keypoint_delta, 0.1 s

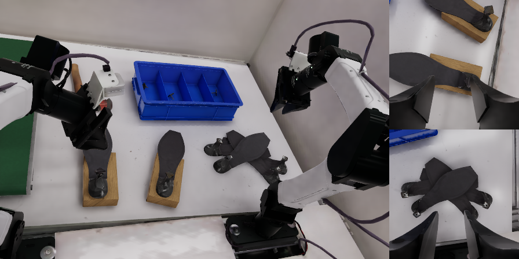R 415 510 666, -5 87 48, 100 1 9, 35. L -43 545 463, 76 56 32, 45 -12 -88, 48. Camera 715, 22 69 69, 95 -30 0

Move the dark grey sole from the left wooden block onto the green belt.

R500500500495500499504500500 L503517495506484451538489453
